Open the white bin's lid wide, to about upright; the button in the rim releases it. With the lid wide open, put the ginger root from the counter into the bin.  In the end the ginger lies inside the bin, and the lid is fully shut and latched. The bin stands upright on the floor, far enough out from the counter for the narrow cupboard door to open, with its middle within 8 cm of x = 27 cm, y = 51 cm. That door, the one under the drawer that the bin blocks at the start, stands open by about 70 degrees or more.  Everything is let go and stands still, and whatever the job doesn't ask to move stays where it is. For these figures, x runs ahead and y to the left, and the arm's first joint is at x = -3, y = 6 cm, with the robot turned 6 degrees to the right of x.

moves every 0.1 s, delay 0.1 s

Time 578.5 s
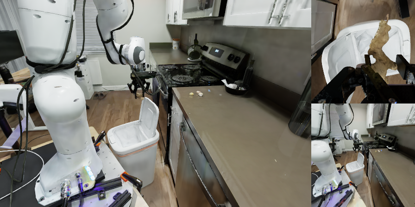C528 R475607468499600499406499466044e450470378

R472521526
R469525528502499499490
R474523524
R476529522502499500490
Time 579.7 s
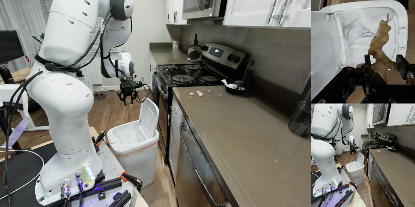C528 R455630482499600498409498459044e458484398

R495546510
R496550509503499499490
R497543507
R497545506502499499490
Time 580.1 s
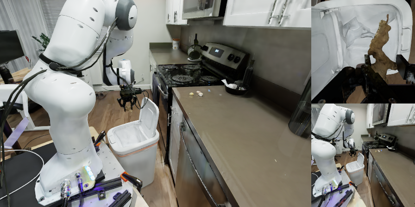C528 R453642484499600498409498458044e459491406

R498546506502499499490
R499550506503498499490
R498542506503499499490
R498545505503499499490
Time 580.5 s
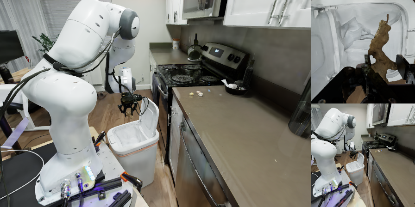C528 R453654484499600497410498456044e460500412

R499546506503499499490
R499550506503498499490
R498543506503499499490
R498545506503499500490
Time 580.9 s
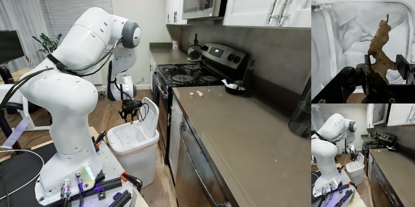C528 R453666484499600497411498454044e461509418

R498546506503499499490
R499550506503498499490
R499543506503498499490
R499545506503499499490
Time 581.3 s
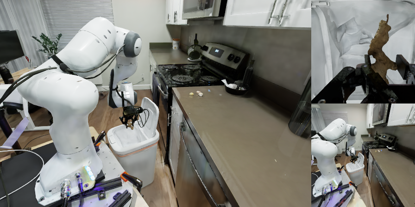C528 R453678484499600497412498453044e461519422

R499547506504499499490
R500550506504499499490
R499543506504499499490
R499545506503500499490
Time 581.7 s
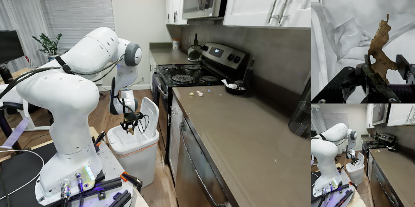C528 R453691483499600497412498452044e460530425

R499547507503500499490
R500550508504499499490
R499543507504499499490
R499546507504499499490
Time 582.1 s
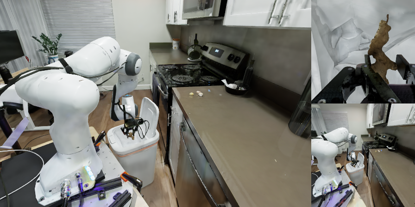C528 R453703483499600497412497453044e459541427

R499548507504499499490
R500550508504499499490
R500544507504498499490
R500541507504498499490
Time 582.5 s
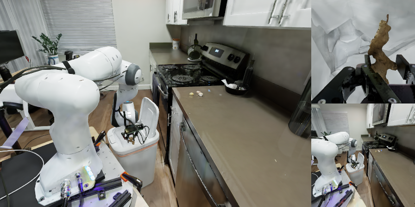C528 R453715483499600497412498453044e459553427

R500537507503498499490
R500532508503498499490
R499528507503498499490
R499524506502498499490
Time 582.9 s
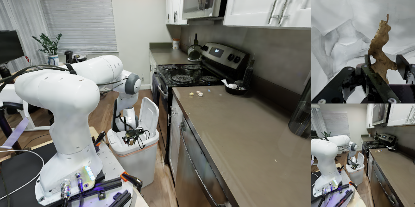C528 R453724484499600498412498453044e458563425

R498520505
R498517505
R497515504
R497514503
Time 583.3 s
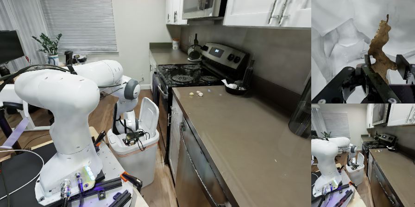C528 R453729484500600499412499452044e457569424

R496514503
R496512502
R495509502
R495507502
